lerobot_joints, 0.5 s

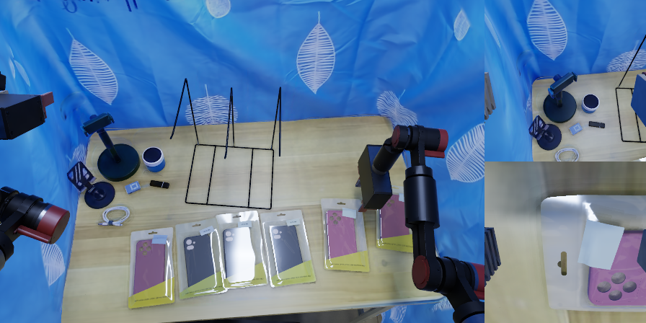R joints 148 -89 -82 -38 -6 95 85, 519 -333 67, 0 0 -100, -100 1 0, 70. L joints -145 -92 113 -139 2 142 -21, 465 373 516, 79 0 -61, 0 -100 0, 70. Camera 62 -16 1005, 51 2 -86, 4 -100 0
{"right_j1.pos": 147.5, "right_j2.pos": -88.5, "right_j3.pos": -81.9, "right_j4.pos": -37.8, "right_j5.pos": -5.9, "right_j6.pos": 95.4, "right_j7.pos": 84.8, "right_grip.pos": 100, "left_j1.pos": -144.9, "left_j2.pos": -92.3, "left_j3.pos": 112.9, "left_j4.pos": -139.1, "left_j5.pos": 1.6, "left_j6.pos": 142.4, "left_j7.pos": -21.3, "left_grip.pos": 100}

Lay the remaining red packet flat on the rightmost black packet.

{"right_j1.pos": 147.6, "right_j2.pos": -88.2, "right_j3.pos": -81.5, "right_j4.pos": -34.2, "right_j5.pos": -6.0, "right_j6.pos": 91.8, "right_j7.pos": 85.6, "right_grip.pos": 66, "left_j1.pos": -144.9, "left_j2.pos": -92.3, "left_j3.pos": 112.9, "left_j4.pos": -139.1, "left_j5.pos": 1.6, "left_j6.pos": 142.4, "left_j7.pos": -21.3, "left_grip.pos": 100}
